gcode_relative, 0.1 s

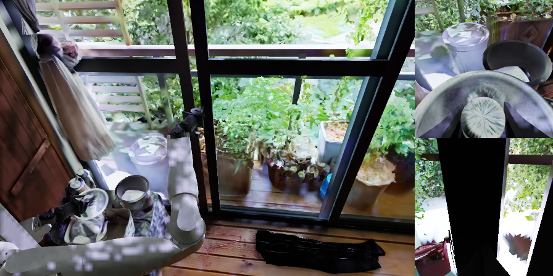R 831 -513 912, 95 -31 1, 31 95 0, 0. L 493 18 595, 88 -27 -39, -30 -95 0, 40. Camera -215 -782 1713, 72 18 -67, 18 -98 -7

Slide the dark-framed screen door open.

T1 G91 G1 X0.3 Y-2.7 Z-0.2
T2 G91 G1 X0.0 Y0.0 Z0.0 A0.0 B0.0 C0.0 S0.0
